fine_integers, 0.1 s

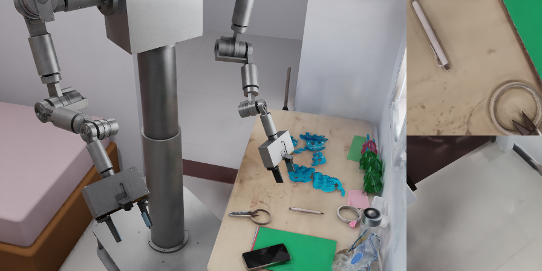R 529 -395 443, 73 1 -68, 2 -100 1, 82. L 401 309 206, 45 9 -89, 27 -96 4, 81. Base. Camera 1310 -737 1307, -67 48 -56, 59 81 0
52851,-39540,44276,28760,407,12570,8200,40132,30913,20592,-29922,-4191,-7426,8126,0,0,0

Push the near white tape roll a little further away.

52873,-39533,44304,28749,420,12586,8200,37977,28974,18090,-29931,-4449,-6724,8194,-10,4,3
